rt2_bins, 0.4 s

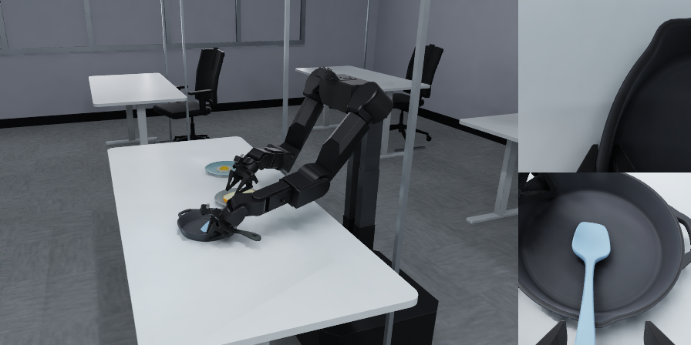R 512 92 116, 72 32 -61, 51 -84 17, 44. L 650 255 21, 63 -25 -74, -9 -96 25, 8. Camera 971 1696 796, -31 -89 -34, -94 33 0

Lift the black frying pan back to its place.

0 128 124 128 129 127 126 102 127 128 129 123 132 127 255
